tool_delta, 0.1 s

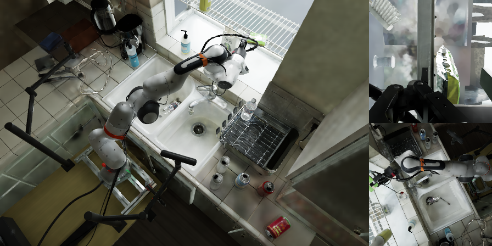R 337 934 988, 42 -2 91, -2 -100 -1, 63. Camera 1376, 0 89 45, 100 0 0

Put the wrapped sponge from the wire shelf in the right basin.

R498497503501499502499
